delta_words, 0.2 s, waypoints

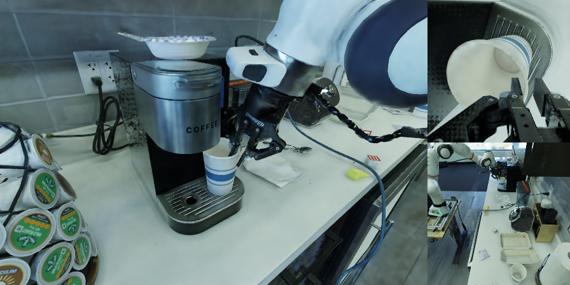R 52 237 359, -30 94 17, 76 34 -56, 20. Camera 387, 1 49 87, 100 -1 0

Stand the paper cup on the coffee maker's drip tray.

R left 1 near 3 tipnear 2 ccw 1 tipright 1 open 14
